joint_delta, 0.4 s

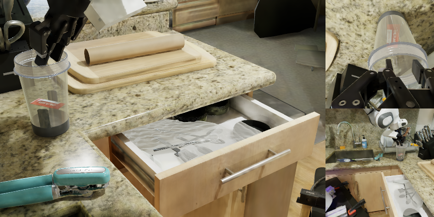R joints 25 16 -28 -121 21 163 -16, 686 -46 330, 48 -3 -88, 7 100 1, 37. Camera 236 538 590, 32 -83 -46, -93 -36 0

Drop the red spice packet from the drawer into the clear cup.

R486510513504502521494499
